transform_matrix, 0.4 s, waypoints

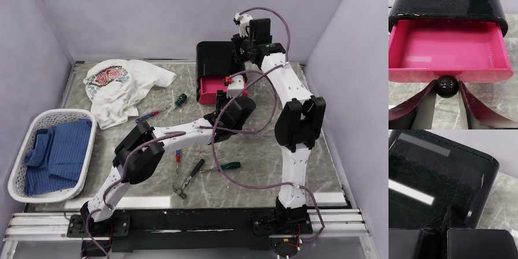R 596 -174 206, 78 31 -55, 38 -93 1, 0. L 415 -127 160, 97 1 -23, 2 -100 2, 31. Camera -124 9 860, 50 -3 -86, -2 -100 2
right matrix: 0.500 0.378 0.779 0.596 0.217 -0.926 0.309 -0.174 0.838 0.014 -0.545 0.206; gripper: 0.000
left matrix: 0.232 0.015 0.973 0.415 0.027 -1.000 0.009 -0.127 0.972 0.024 -0.232 0.160; gripper: 0.031

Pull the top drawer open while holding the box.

right matrix: 0.542 0.378 0.750 0.591 0.223 -0.926 0.305 -0.175 0.810 0.002 -0.586 0.193
left matrix: 0.247 0.015 0.969 0.346 0.011 -1.000 0.013 -0.125 0.969 0.007 -0.247 0.159; gripper: 0.000
